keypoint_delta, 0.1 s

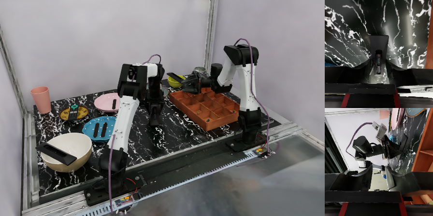R 111 553 1161, -100 1 -8, 1 100 -2, 40. L -40 672 1106, -1 96 27, 100 0 4, 44. Camera 705, 0 51 86, 100 0 0

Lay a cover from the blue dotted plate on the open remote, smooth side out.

R500500500500496500500505500 L500498501485500502517500502
